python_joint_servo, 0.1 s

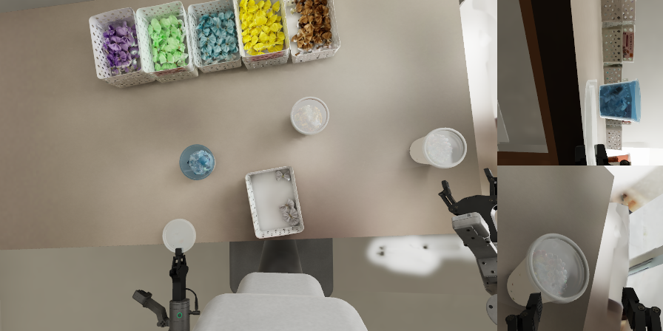R joints -63 11 40 -132 -11 -1 26, 273 -396 189, 89 1 -47, 33 -71 62, 72. L joints 66 10 0 -79 -103 2 -67, 57 300 8, 98 6 -19, 19 1 98, 9. Camera 296 -3 860, 2 11 -99, 0 -99 -11
right.servo_j([-1.095, 0.187, 0.693, -2.297, -0.194, -0.025, 0.452])
right.gripper.move(0.072)
left.servo_j([1.158, 0.176, -0.006, -1.381, -1.802, 0.031, -1.164])
left.gripper.move(0.009)

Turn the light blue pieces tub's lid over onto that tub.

left.servo_j([1.168, 0.176, -0.007, -1.396, -1.801, 0.023, -1.158])
left.gripper.move(0.000)
